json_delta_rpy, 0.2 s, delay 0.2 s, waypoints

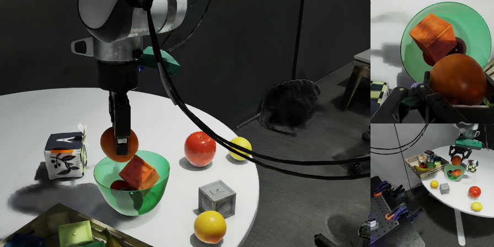R 670 -66 141, -5 13 -99, -65 75 13, 68. Camera 197 559 576, 42 -79 -45, -88 -47 0

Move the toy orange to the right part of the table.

{"arm": {"position": {"x": 1.3, "y": -2.5, "z": 2.3}, "rotation": {"roll": -0.1, "pitch": 0.0, "yaw": -0.1}, "grip": 0.31}}
